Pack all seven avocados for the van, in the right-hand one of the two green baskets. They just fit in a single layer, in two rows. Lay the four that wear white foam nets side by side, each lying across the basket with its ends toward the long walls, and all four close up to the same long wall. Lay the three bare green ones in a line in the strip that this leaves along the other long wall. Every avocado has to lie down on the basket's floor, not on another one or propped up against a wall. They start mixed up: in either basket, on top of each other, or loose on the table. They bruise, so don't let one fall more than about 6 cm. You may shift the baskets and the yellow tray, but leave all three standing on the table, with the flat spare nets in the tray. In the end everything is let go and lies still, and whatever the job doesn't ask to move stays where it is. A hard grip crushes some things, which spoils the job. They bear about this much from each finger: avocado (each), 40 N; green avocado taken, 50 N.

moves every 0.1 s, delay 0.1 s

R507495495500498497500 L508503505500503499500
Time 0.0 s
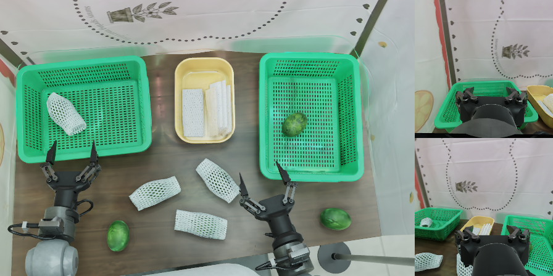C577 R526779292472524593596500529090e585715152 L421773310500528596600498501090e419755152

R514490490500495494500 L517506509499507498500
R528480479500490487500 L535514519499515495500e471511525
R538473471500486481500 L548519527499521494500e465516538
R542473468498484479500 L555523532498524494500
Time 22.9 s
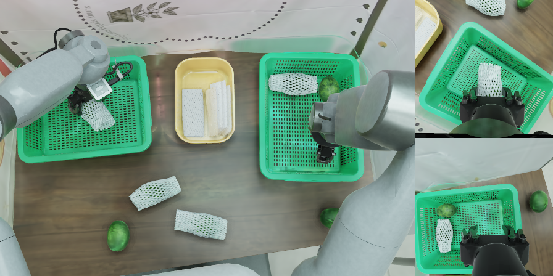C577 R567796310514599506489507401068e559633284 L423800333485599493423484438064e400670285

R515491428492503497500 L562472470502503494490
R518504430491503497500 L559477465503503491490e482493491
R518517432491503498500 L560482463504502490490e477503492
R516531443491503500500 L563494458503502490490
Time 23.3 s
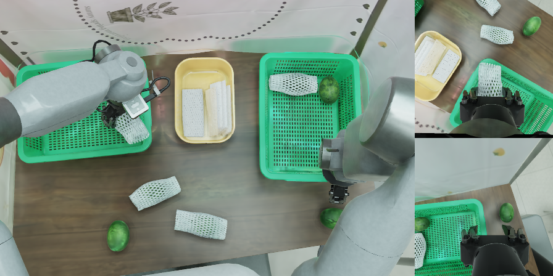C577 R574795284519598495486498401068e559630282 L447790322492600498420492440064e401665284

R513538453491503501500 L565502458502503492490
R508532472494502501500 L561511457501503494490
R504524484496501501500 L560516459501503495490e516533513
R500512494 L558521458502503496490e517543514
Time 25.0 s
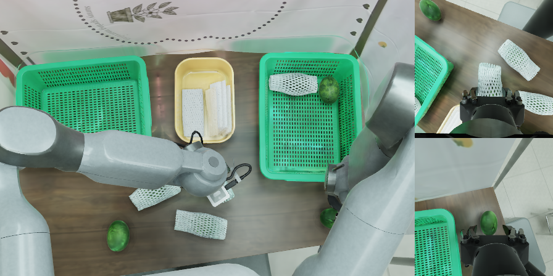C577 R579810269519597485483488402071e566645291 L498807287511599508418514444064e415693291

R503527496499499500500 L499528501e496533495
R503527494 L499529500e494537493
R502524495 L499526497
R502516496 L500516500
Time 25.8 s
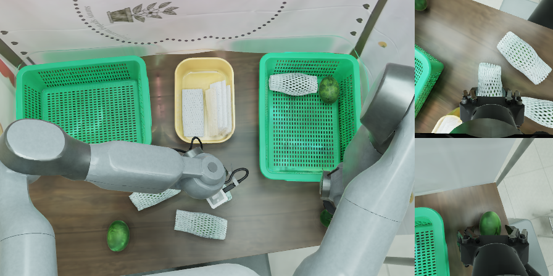C577 R580824267519597485485487402083e570660297 L497822288510599509418513445064e414709289

hold
hold
hold
R501499500500500500463 L500500500500499500514
R500499500500500500463 L500500500500499500507
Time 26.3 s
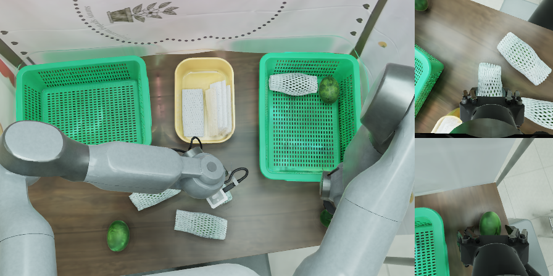C577 R580824267519597485485487402079e570660297 L497822288511599508418513444064e413710288

R500499500500500500473 L499491500500500500505
R500499500501500500490 L498482499e488503496
R500499500501500500490 L496468498502502499500e480497496
R500499498500500500490 L495460494502504498500
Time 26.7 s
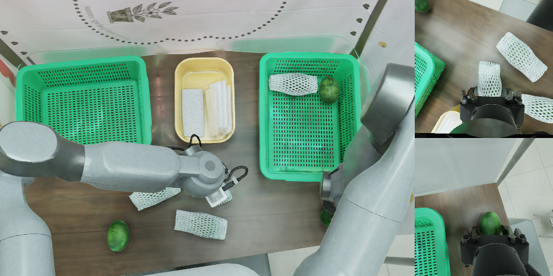C577 R580824268519597485485488402058e570660297 L496817288510599509418513445071e410709288

R500491500 L488469496505515497500
R500484500 L483483499507525496500
R499464505501504498490 L473497495506532499500e465485489
R499448509502509496490 L472500495505535500500e466485487
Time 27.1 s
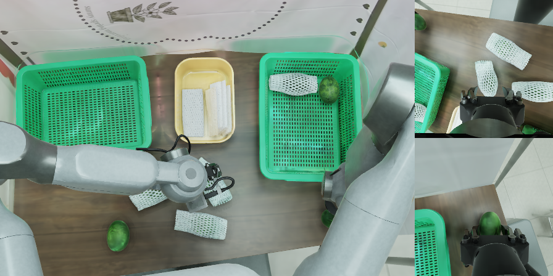C577 R580819267519597484483487402058e569655294 L490808288517598513407521469071e400701286

R498446522507519491490 L472501494500534501500
R498450530510527488490 L473498495496533503500
R495458535511530490490 L473496496493529505500
R496464539511530492490 L471496496490525506500
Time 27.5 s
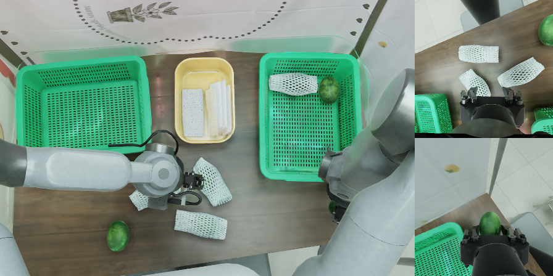C577 R581800274527595484452499412058e565636285 L479807286520598501403519518071e391693283

R498475547512530493490 L466495492485521506500e496484498
R500483557513529493490 L461495488481518506500e498486499
R501495560512529494490 L462496485482509505500
R502503561511528495490e483512518 L464497484484503505500
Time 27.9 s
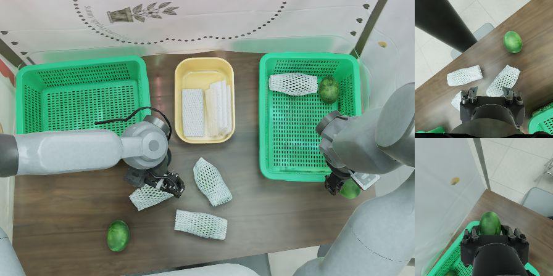C577 R581791291529595485419516444058e563630280 L465805282509596473411520541071e391685282

R503515550508529496490e482522527 L462498476486496505500
R505522540506530497490 L452498477489492508500
R505529523503527498490 L451501463495482510500
R505532513501524499490 L450502457502475514500
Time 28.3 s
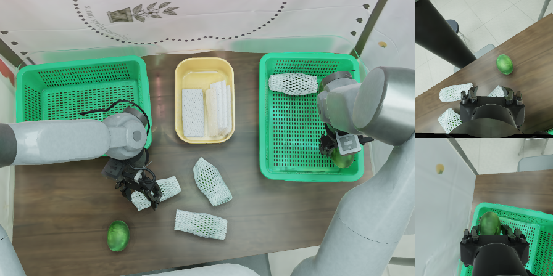C577 R582796309526595484404524486058e559637288 L450804273506590457406520529071e395671283

R503528503499515499490e494528520 L460503457505477513500
R503521501499507499490e492521515 L472506464506481510500
R502511500 L486507476504489506500e486504493
R503504500 L492508483502494504500
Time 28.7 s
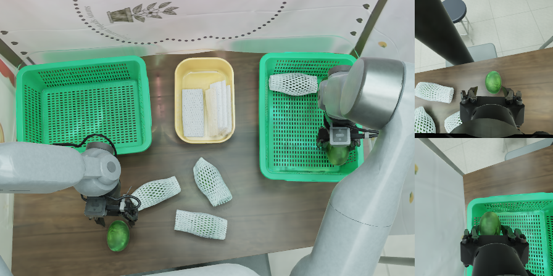C577 R583805311522595479403524504058e558646294 L437805260503594466400504502071e389665278

L499506492501497501500
L500501495
hold
hold
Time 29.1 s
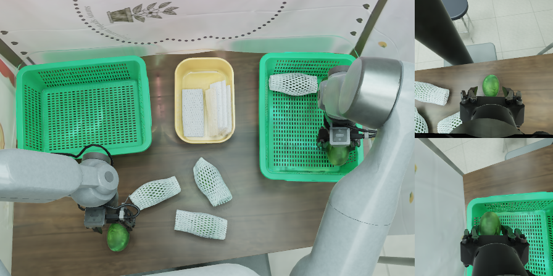C577 R583806311522595479403524505058e557647295 L436807256502595468400501496071e386667277

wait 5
R501506500
R501512501
R500523500
R499531500
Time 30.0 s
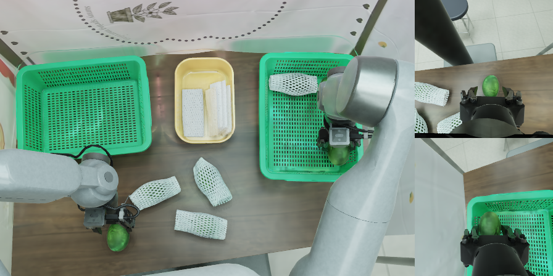C577 R584809312524595479403525504058e557650296 L436807256502594467400501496071e386667277

R499531497
R499528497
R499519498
R499513498e495511505
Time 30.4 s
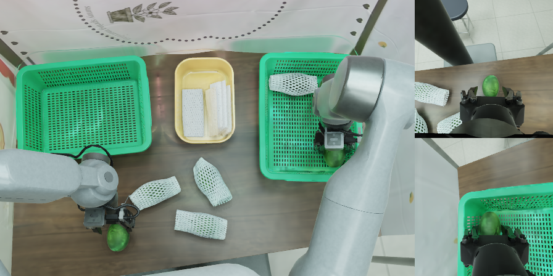C577 R584820312524595479403525504058e557659300 L436807256502594467400501496071e386667277

R498506499e495505503
hold
hold
hold
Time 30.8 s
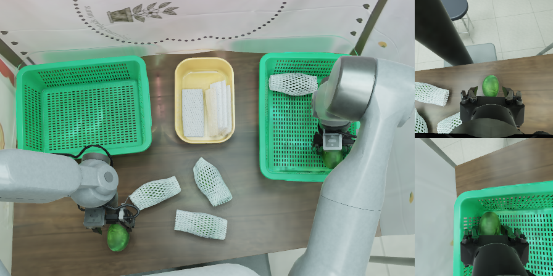C577 R584822312523595479403524505058e556661302 L436807256502594467400501496071e386667277

hold
R500500500500500500514
R500499500500500500507
R498491501
R495482501
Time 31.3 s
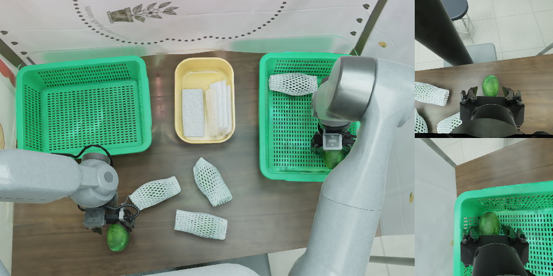C577 R584822312523595479403525505065e556660301 L436807256502594467400501496071e386667277

R490465502500497503500
R487453501500494505500
R486456498501486510500
R485466493501479514500
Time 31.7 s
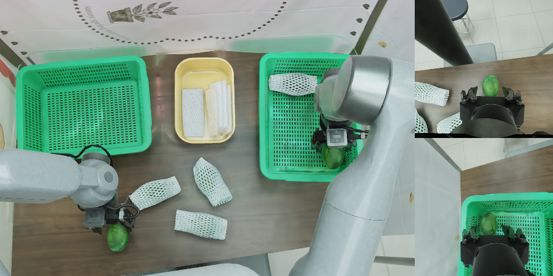C577 R580809312520596480402519496065e557649296 L436807256502594467400501496071e386667277

R484474485502476515500e519468473
R482477484503473514500e515471473
R476479480505468509500
R470481481508466506500
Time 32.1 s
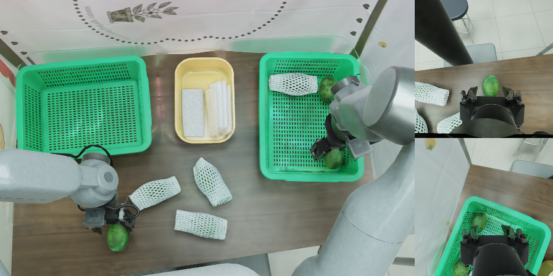C577 R573798308508599489409503459065e562636286 L436807256502594467400501496071e386667277

R459485478511466502500
R454488480514467498500
R446494477515475499500
R445499478516483501500
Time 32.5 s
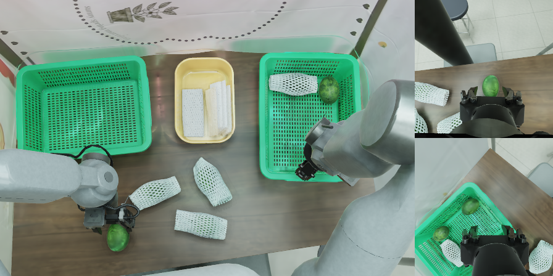C577 R560793302508599508434512426065e559628280 L436807256502594467400501496071e386667277

R445506477514492504500
R444510476512498506500
R439515477509505509500e505554539
R432519476506510511500e501566542
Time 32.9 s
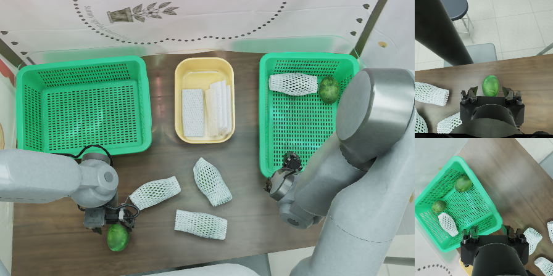C577 R539793298503594534444530423065e554634287 L436807256502594467400501496071e386667277

R428521480496515512500
R427522482486517512500
R434517498483517511500
R442516503481515510500
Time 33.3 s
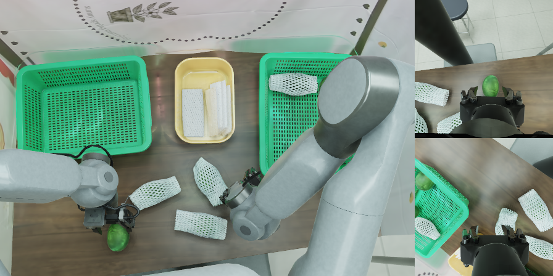C577 R512801291498596527424516438065e555655299 L436807256502594467400501496071e386667277

R462513508488510508500e502510504
R478512509494506505500e496508504
R494508501497502501500
R498503500
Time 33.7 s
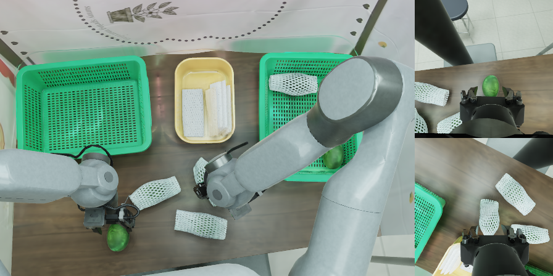C577 R500807293492599512415500447065e557659301 L436807256502594467400501496071e386667277

R498500499
R498499499
R498499499
R498499499
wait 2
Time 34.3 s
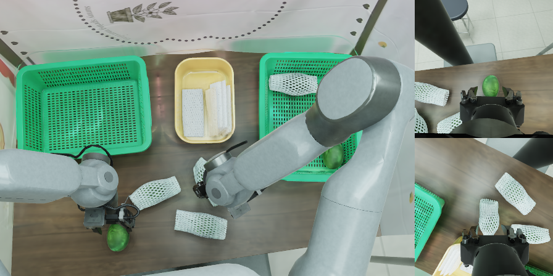C577 R499807293492599512415500447065e556660301 L436807256502594467400501496071e386667277

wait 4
R499506501500500500525
R498512502500500500525
R498522503500500500518
R499529503499500500505
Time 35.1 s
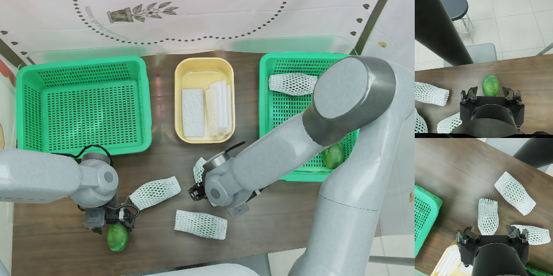C577 R498810293491599512416499447087e555662302 L436807256502594467400501496071e386667277

R501530502
R502527502
R501519501
R502513500
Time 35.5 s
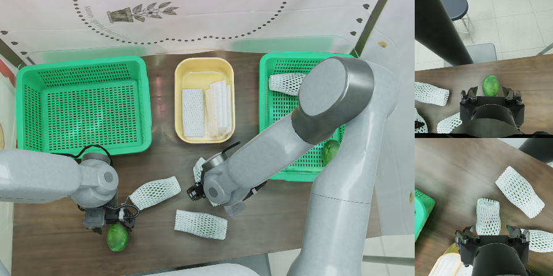C577 R497819294491599511416498446089e552670305 L436807256502594467400501496071e386667277

R501506501
R502503501
R502501501
R502501501
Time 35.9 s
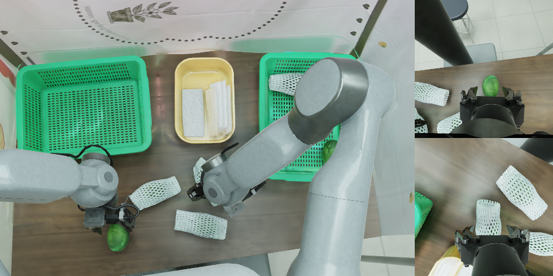C577 R498822294491599511416499446089e551672305 L436807256502594467400501496071e386667277

R502501501
hold
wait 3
R500500500500500500460
R500500500500500500460
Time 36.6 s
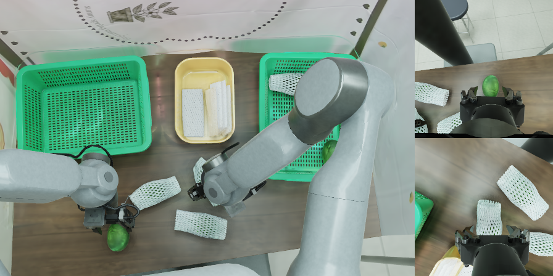C577 R498822294492599511415499447084e551673305 L436807256502594467400501496071e386667277

R500500500500500500467
R500499500500500500483
R500499500500500500483
R500499500500500500483e507504500
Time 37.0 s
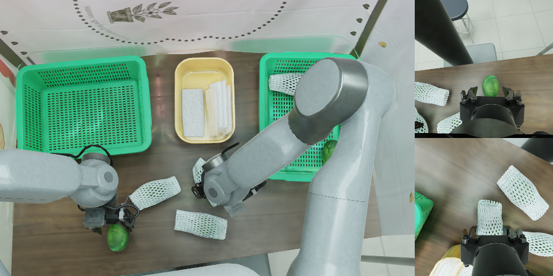C577 R498822294492599511415499447064e551673305 L436807256502594467400501496071e386667277

R500490500e509496498
R499481499
R503462507501495501490
R508448515502491501490
